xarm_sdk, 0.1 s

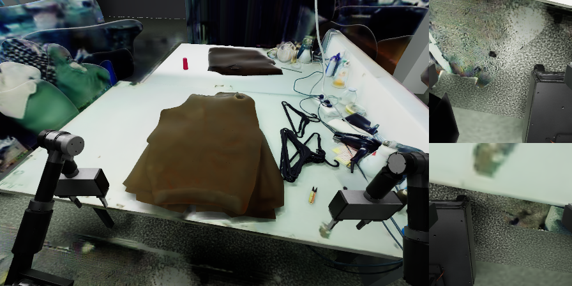R 459 -416 110, 0 0 -100, -1 -100 0, 82. L 530 426 117, -1 3 -100, 3 -100 -3, 82. Base. Camera 140 1 742, 75 0 -66, 0 -100 0
right.set_servo_cartesian([459.0, -416.5, 109.8, -179.8, 0.0, -0.4])
right.set_gripper_position(850)
left.set_servo_cartesian([529.9, 426.0, 117.1, -178.5, 0.6, 1.6])
left.set_gripper_position(849)
base.move(0.0, 0.0, 0.0)

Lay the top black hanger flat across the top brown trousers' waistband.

right.set_servo_cartesian([459.0, -416.5, 109.8, -179.7, -0.1, -0.4])
left.set_servo_cartesian([529.8, 426.0, 117.0, -178.6, 0.6, 1.5])
base.move(9.8, 1.8, 1.1)
